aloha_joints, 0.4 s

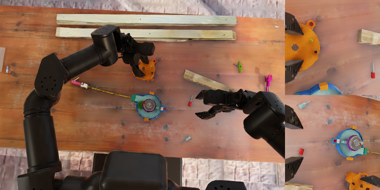R joints -59 -92 65 -133 -35 34 61, 338 -251 130, 0 42 -91, 100 1 0, 62. L joints -94 19 -112 -67 45 23 -56, 519 -3 51, -8 -36 -93, -98 20 0, 56. Camera 141 -22 1122, 22 2 -97, 7 -100 0
[-1.644, 0.328, -1.963, -1.170, 0.790, 0.395, -0.978, 0.52, -1.030, -1.607, 1.133, -2.326, -0.608, 0.585, 1.058, 0.58]

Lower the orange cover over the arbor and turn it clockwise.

[-1.704, 0.358, -1.947, -1.241, 0.807, 0.437, -1.002, 0.15, -1.030, -1.607, 1.133, -2.326, -0.608, 0.585, 1.058, 0.58]
